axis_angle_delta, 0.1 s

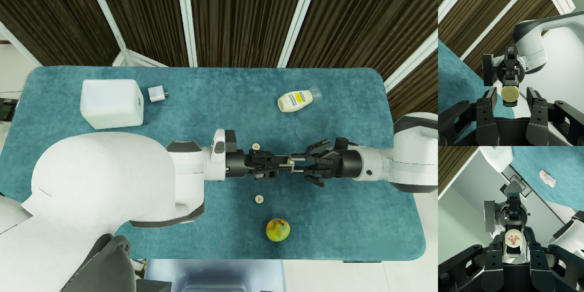R 434 -179 207, -8 100 0, -70 -6 -71, 24. L 430 -147 209, 9 -100 0, -70 -6 71, 42. Camera 204 10 854, 37 3 -93, 9 -100 1

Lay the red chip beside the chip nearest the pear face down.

right gripper: 0.0
left position: 0.1 -0.1 -0.1; rotation: -0.78 -0.54 0.31 0.1; gripper: 0.2
